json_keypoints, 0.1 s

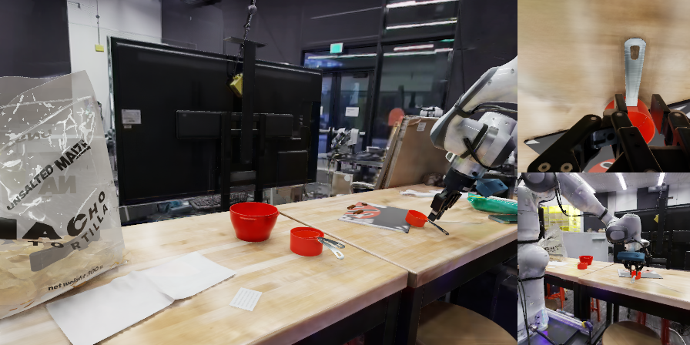R 381 -409 50, 37 0 -93, 2 100 1, 30. Camera -7 616 330, 78 -60 -17, -60 -80 4
{"arm": {"points": [336.3, -408.5, 161.2, 380.1, -433.7, 49.5, 381.1, -383.8, 49.8]}}

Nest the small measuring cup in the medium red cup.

{"arm": {"points": [338.9, -411.1, 146.2, 381.4, -436.9, 34.1, 382.3, -387.0, 34.1]}}
